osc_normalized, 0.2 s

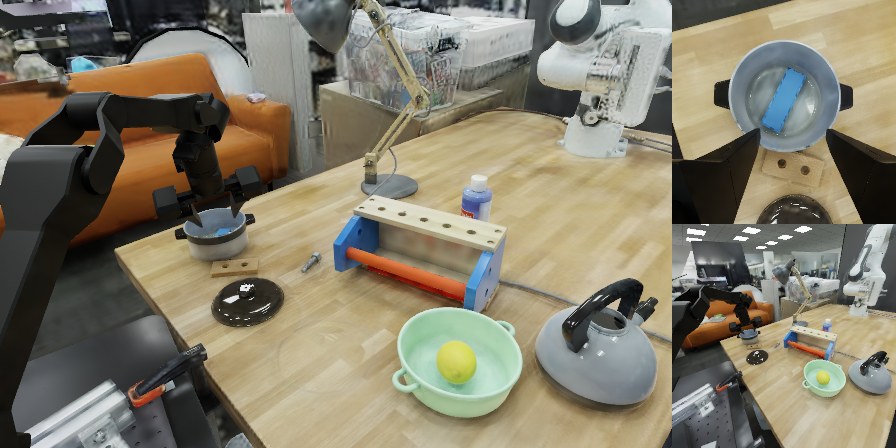R 456 348 91, 23 31 -92, 90 -43 7, 60. Camera 96 -318 471, 63 61 -49, 68 -74 -5

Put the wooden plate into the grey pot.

[-0.063, -0.101, 0.029, -0.051, 0.005, 0.267, -0.40]
